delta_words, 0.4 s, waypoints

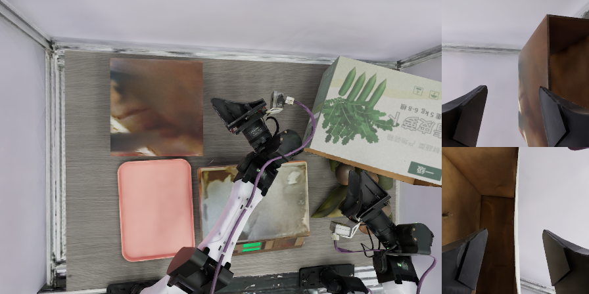R 479 650 -87, -58 24 78, -29 -96 8, 70. L 107 664 102, -55 12 83, 20 98 -1, 66. Camera 852, 17 99 -1, 99 -17 0

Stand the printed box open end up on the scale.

R right 0 open 1 L left 3 down 50 near 23 tipnear 4 ccw 6 tipleft 8 open 1
